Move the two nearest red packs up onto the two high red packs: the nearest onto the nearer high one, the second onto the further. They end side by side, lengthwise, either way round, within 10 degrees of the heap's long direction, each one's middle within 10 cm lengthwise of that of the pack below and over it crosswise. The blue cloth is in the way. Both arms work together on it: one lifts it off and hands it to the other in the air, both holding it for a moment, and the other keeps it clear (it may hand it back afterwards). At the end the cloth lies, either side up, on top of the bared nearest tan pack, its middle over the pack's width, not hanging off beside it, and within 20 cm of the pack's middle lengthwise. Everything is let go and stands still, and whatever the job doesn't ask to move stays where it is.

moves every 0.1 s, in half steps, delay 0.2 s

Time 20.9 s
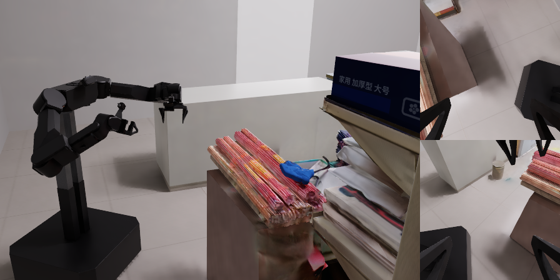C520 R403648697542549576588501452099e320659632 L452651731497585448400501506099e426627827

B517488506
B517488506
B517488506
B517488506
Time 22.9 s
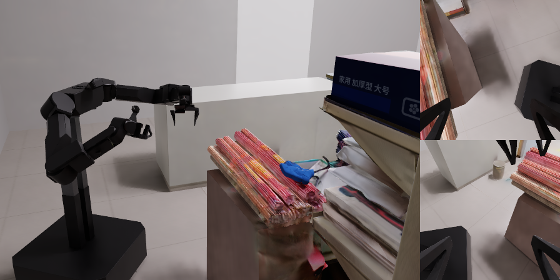C520 R422648683537549579590501457099e343659613 L469651720501585447400501500099e436627814

B516487506
B516487506
B516487507
B517488506
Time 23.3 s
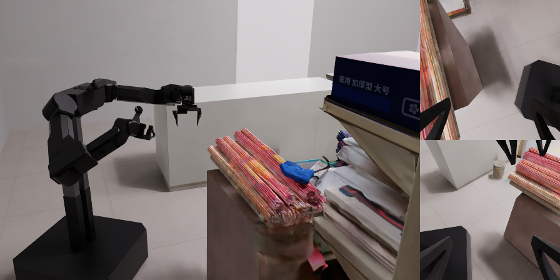C520 R425648680536549579591501458099e347659610 L472651719501585448400501499099e438627812

B517488506
B517488506
B517488506
B517487506
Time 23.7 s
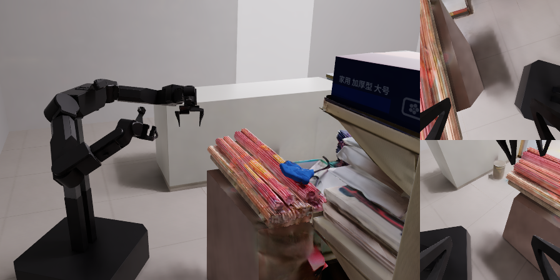C520 R428648678535549580591501459099e352659607 L475651717502585448400501498099e440627810

B517487506
B517487506
B517488506
B516488506
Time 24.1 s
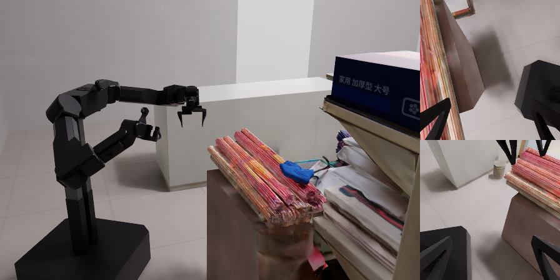C520 R432648675534549580592501461099e357659603 L478651715503585448400501496099e442627808

B516488507
B516488507
B517487506
B517487506
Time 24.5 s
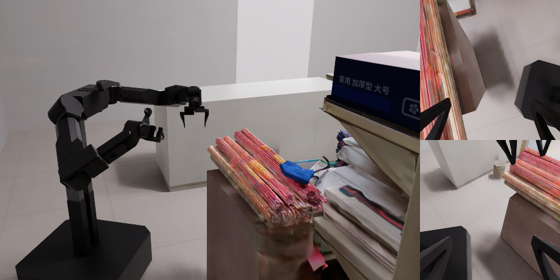C520 R437648673533549581592501462099e362659600 L482651713503585448400501495099e445627805

B517487506
B517487506
B517488506
B517488506
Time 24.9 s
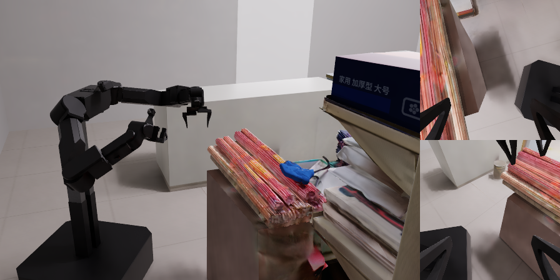C520 R440648670532549581593501463099e367659596 L485651711504585448400501494099e447627803

B516488506
B516488506
B516487506
B517487506
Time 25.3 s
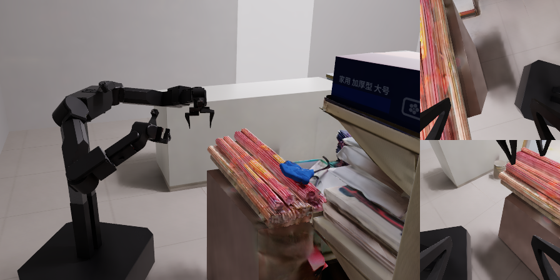C520 R444648669531549581593501464099e371659594 L488651710505585448400501493099e449627801

B517487506
B517487506
B517488506
B517488506
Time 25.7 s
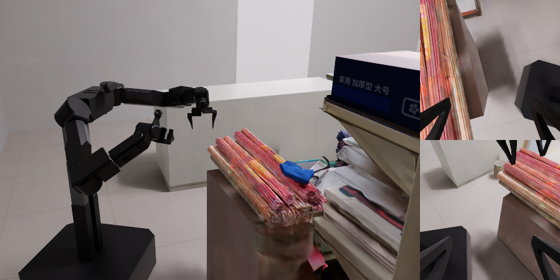C520 R448648666530549582594501465099e376659590 L492651708505585448400501491099e451627798

B517488506
B516488506
B516487506
B516487506
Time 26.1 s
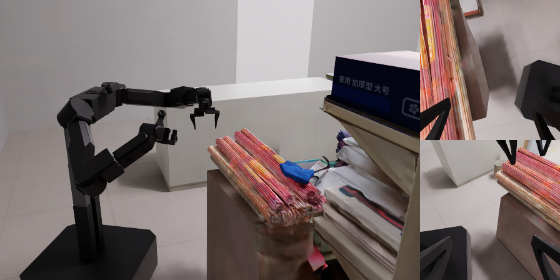C520 R452648664529549582594501466099e380659587 L495651706506585448400501490099e453627796

B516487506
B517488506
B517488506
B517488506
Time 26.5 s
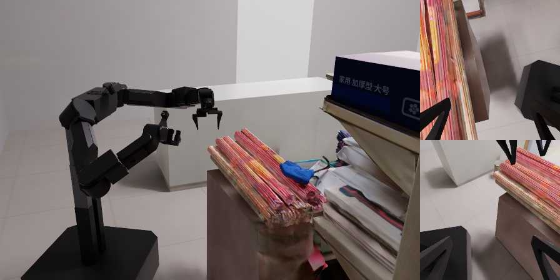C520 R456648662528549582595501468099e386659584 L499651704507585448401501489099e456627794

B517488507
B517487506
B516487506
B516487506
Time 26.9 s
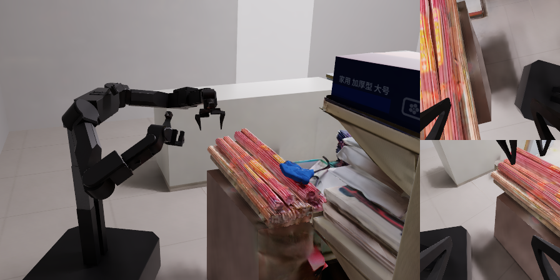C520 R460648660527549583595501469099e391659581 L502651703507585448401501488099e458627792

B516487506
B517488506
B517488506
B517488506
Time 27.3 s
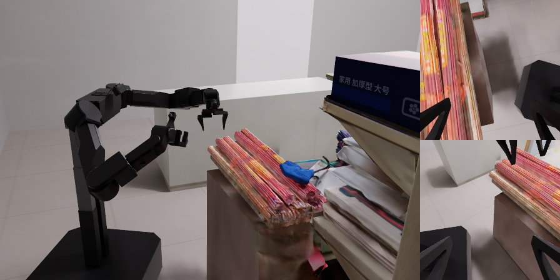C520 R463648658526549583595501470099e395659578 L505651702508585448401501486099e460627790

B517487506
B516487506
B516487506
B516487506
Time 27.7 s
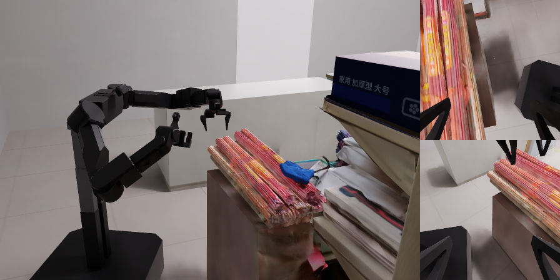C520 R468648656525549583596501471099e401659575 L509651700508585448401501485099e463627788

B516488506
B517488506
B517488507
B517488506
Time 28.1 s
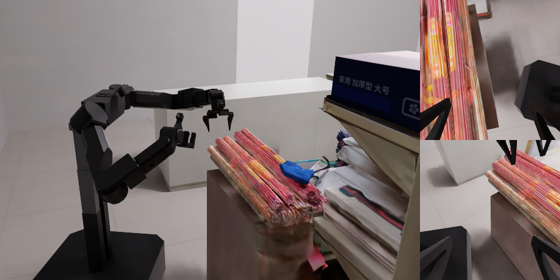C520 R471648654524549584596501472099e405659573 L512651699509585448401501484099e465627786

B517487506
B516487506
B516487506
B516487506
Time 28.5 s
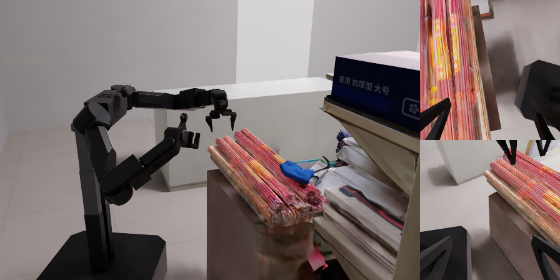C520 R476648652523549584596501473099e410659570 L516651697510585448401501483099e468627784

B517488506
B517488506
B517488506
B517487506
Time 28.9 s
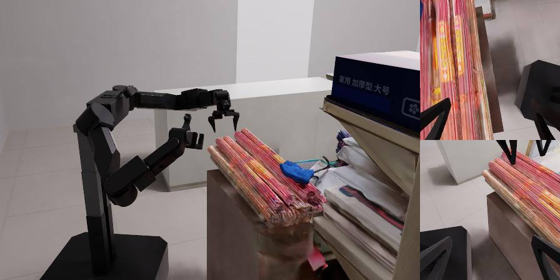C520 R480648650522549584597501475099e416659567 L520651696510585449402501481099e470627782

B516487507
B516487507
B516487506
B516488506
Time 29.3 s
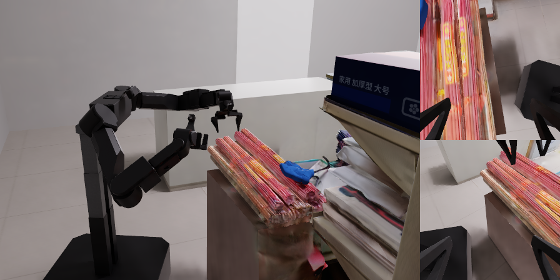C520 R484648648521549584597501476099e421659565 L523651695511585449402501480099e473627780

B517488506
B517488506
B517487506
B516487506
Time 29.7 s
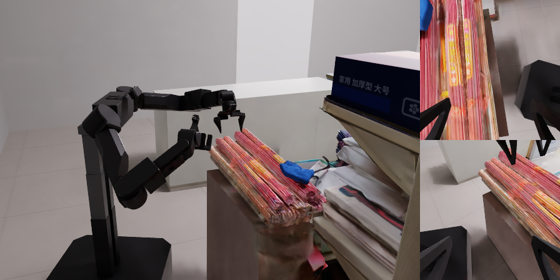C520 R488648647520549585597501477099e426659562 L527651693512585449402501479099e475627778

B516487506
B516487506
B516487506
B517488506
